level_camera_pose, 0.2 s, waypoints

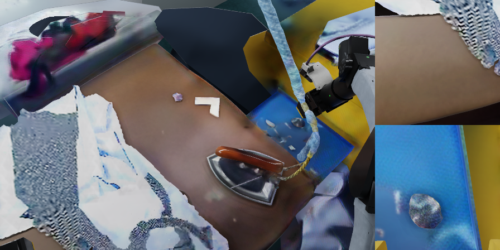R 340 719 566, -18 92 35, 87 -2 49, 55. L -282 499 101, -16 88 44, 93 -1 36, 93. Camera 805, 0 82 57, 100 0 0
R585680392482592535587498549055 L429625275484588544593499536093

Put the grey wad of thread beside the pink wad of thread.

R584684390481593531586501551057
